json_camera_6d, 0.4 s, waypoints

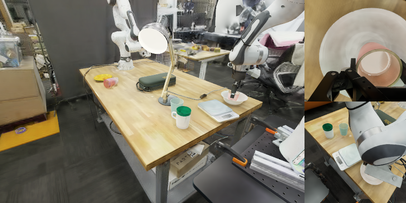R 531 -43 982, 0 89 46, -57 38 -73, 66. Camera 508, -2 -87 -49
{"arm": {"position": [0.531, -0.043, 0.982], "rotation": [0.820, 0.264, -0.508, -0.572, 0.377, -0.728], "gripper": 0.066}}

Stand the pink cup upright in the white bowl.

{"arm": {"position": [0.536, -0.040, 0.989], "rotation": [0.821, 0.263, -0.508, -0.571, 0.404, -0.715], "gripper": 0.027}}
